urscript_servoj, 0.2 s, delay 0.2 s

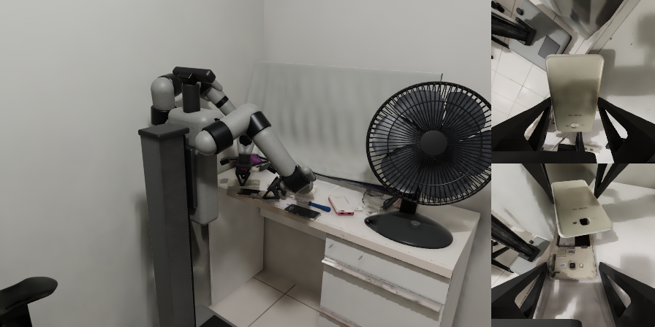R joints -18 40 -35 -93 3 -10 -79, 383 -37 14, -34 73 -59, 91 42 0, 87. L joints -93 13 -114 -85 -75 -46 -3, 337 73 62, -4 5 -100, 80 60 -1, 77. Camera -835 -954 715, 71 61 -34, 65 -76 0
servoj([-0.3109, 0.7042, -0.6113, -1.6317, 0.0573, -0.1789, -1.3734]) # right
rq_move(10) # right
servoj([-1.6237, 0.2348, -1.9868, -1.4923, -1.3101, -0.8017, -0.0470]) # left
rq_move(37) # left

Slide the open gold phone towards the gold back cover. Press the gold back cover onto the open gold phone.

servoj([-0.3268, 0.7115, -0.6348, -1.6244, 0.0679, -0.1858, -1.3635]) # right
rq_move(8) # right
servoj([-1.5834, 0.2183, -1.9638, -1.5034, -1.4286, -0.8107, -0.0238]) # left
rq_move(66) # left
